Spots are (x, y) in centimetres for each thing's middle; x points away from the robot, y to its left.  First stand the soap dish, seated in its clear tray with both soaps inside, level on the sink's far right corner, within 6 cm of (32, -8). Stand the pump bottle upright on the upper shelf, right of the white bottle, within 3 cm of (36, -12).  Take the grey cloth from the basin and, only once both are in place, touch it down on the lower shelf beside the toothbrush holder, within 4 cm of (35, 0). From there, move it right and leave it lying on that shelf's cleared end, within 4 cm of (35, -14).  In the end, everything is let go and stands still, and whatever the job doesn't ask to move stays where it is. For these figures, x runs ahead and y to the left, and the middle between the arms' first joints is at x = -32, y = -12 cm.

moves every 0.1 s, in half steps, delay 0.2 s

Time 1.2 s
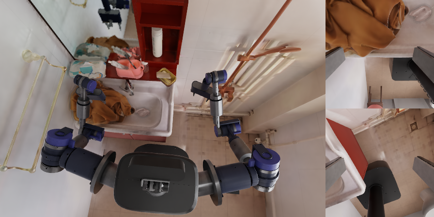C570 R566794377510599508587495450090e590770312 L393798366501600498600499492090e382784311

R387440540527522488500e422444527
R397436535529520487500e428444521
R408436530529518489500e435446516
R422438525529516491500e443450511
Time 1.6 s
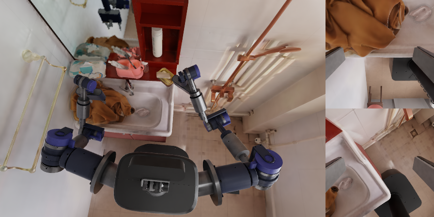C570 R541782385523594524575498434090e573759317 L393798366501600498600499492090e382784312

R438444522526514494500e453458508
R449454517522510496500e462464505
R465464513516506497500e474474504
R483476508510504497500e486482503
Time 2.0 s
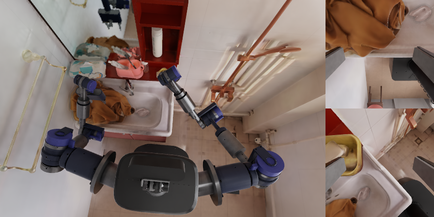C570 R526772389531586539568508427090e563751319 L393798366501600498600499492090e382784312

R497486506e496492504
R504494504
R504496504
R504496504
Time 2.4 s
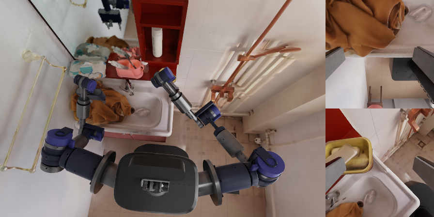C570 R523769390533584543567511427090e560748319 L393798366501600498600499492090e382784312

R504496504
R504496504
R504498504
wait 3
R501508508500500500460
R501516514500500500460
R501520516498500500460
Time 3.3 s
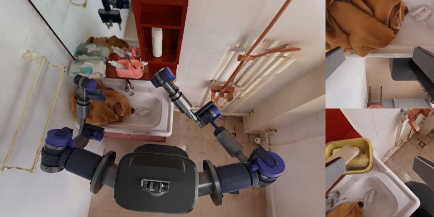C570 R523769391533584543567511427063e560748319 L393798366501600498600499492090e382784312

R502522518500500500476
R504520518500500500491
R503520516
R503520516
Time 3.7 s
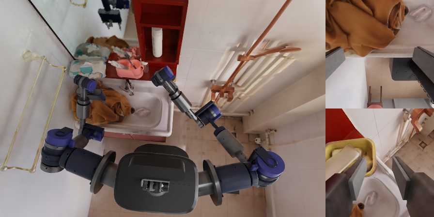C570 R523773394533584543567511427032e561748319 L393798366501600498600499492090e382784312

R504522518
R502522518
R501520516
R501520516
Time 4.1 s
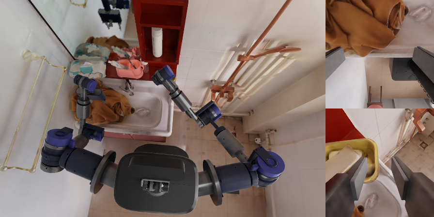C570 R524778398533584543568511427031e561749319 L393798366501600498600499492090e382784312

R503520516
R503512510
R501512508
R501516508
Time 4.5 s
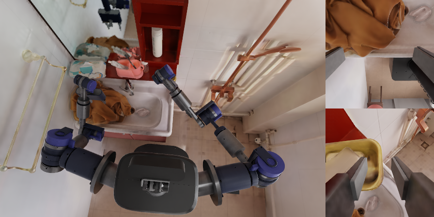C570 R524782401533584543568510427031e562749319 L393798366501600498600499492090e382784312

R501516508
R500514504
R500514502
R502516502
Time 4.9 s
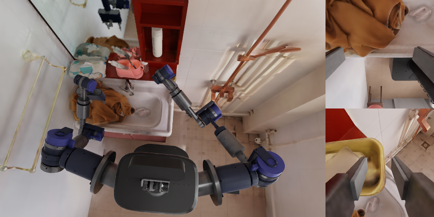C570 R524784402533584543567511427031e562749319 L393798366501600498600499492090e382784312

R502514502
R500510500
R500510500
R500510500
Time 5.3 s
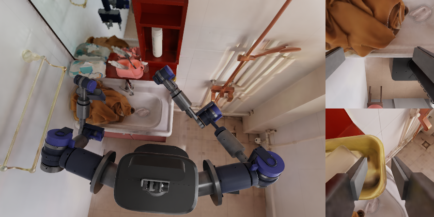C570 R524787403533584542567511427031e562750319 L393798366501600498600499492090e382784312

R500510500
R500508500
R502508500
R502506500
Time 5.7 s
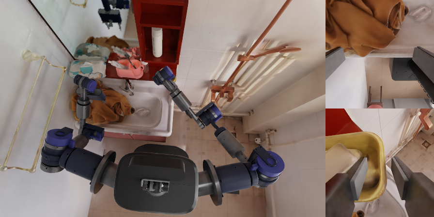C570 R524789403533584542567511427031e562751318 L393798366501600498600499492090e382784312

R500504500
R500504500
R500506500
R500506500
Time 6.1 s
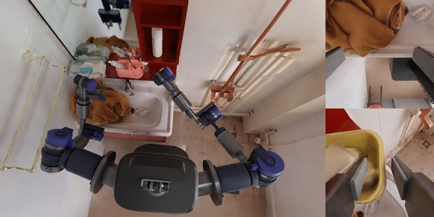C570 R524790403533584542567511427031e562751318 L393798366501600498600499492090e382784312

R500504500
R502506500
R502506500
R500504500
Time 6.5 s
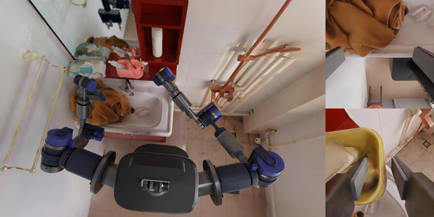C570 R524791403533584542567511427031e562752318 L393798366501600498600499492090e382784312

R500504502
R500506500
R500506500
hold
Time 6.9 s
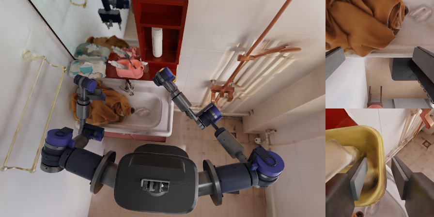C570 R524792403533584542567511427031e562752317 L393798366501600498600499492090e382784312

hold
hold
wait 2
R502502502500500500491
R502502502500500500491
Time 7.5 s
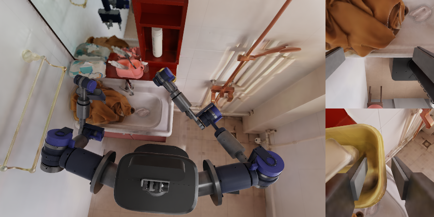C570 R524792403533584542567511427031e563752317 L393798366501600498600499492090e382784312

R502502502
R502502502500500500491
R500500500500500500491
hold
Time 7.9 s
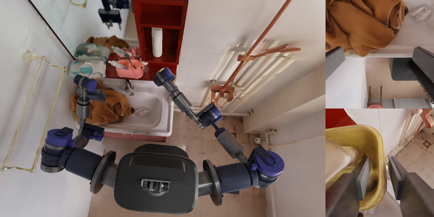C570 R525793403533584542567511427017e563752317 L393798366501600498600499492090e382784312

hold
hold
hold
R500500500500500500493
R500500500500500500493
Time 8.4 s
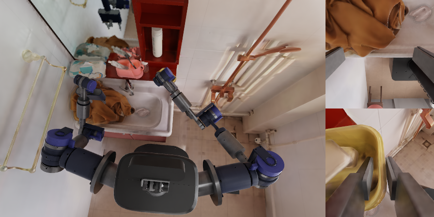C570 R525793403533584542567511427016e563752317 L393798366501600498600499492090e382784312

hold
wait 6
R501486492
R503472484
R503462464500498500500
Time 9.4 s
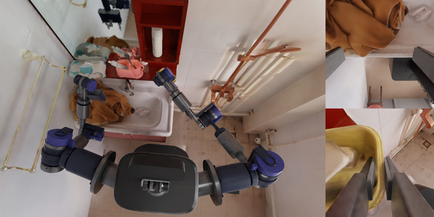C570 R525792402533584542567510427011e563753317 L393798366501600498600499492090e382784312

R503454446500496500500
R501460448500482500500
R500466456500470502500
R501474464500468502500
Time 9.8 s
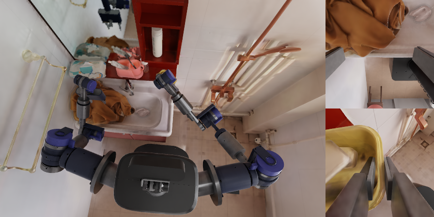C570 R525782392528585545575510434011e567757315 L393798366501600498600499492090e382784312

R499480472500466500500
R498484476500466500500
R498486478502466500500
R498484480502468500500e541514506
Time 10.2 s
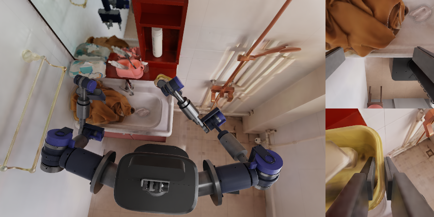C570 R524777385515585551589511456011e574763314 L393798366501600498600499492090e382784312

R500486480500470500500e539510509
R501488484500474500500
R499490488500478500500
R499496494500488500500
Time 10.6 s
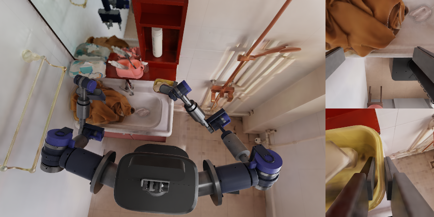C570 R524775381504584554597510477011e580765315 L393798366501600498600499492090e382784312

hold
hold
hold
R496512502e499504494
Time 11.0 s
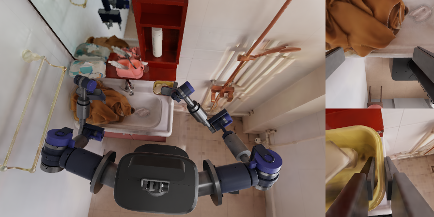C570 R524774381502584554598510480011e582767314 L393798366501600498600499492090e382784312

R485548511500502502500e496518478
R472596521e494534458
R464636519498502500500e493544442
R463658509e492546432
R465666495e494544428
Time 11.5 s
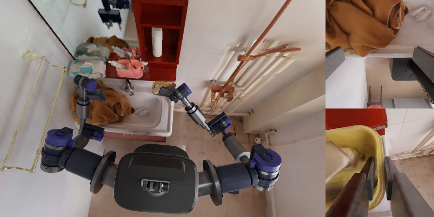C570 R518797386502584554597512478011e582773305 L393798366501600498600499492090e382784312

R470654483e494538430
R478626478500498498500e495530442
R488578481e499518464
R495528492e501506486
